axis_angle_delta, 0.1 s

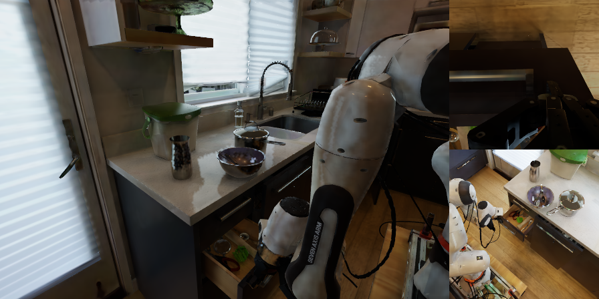R 408 239 -210, 27 -1 -96, 3 100 0, 0. Camera 158 654 417, 63 -69 -36, -74 -67 0

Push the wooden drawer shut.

position: 5.4 0.1 -0.2; rotation: -0.02 -0.99 0.15 7.4
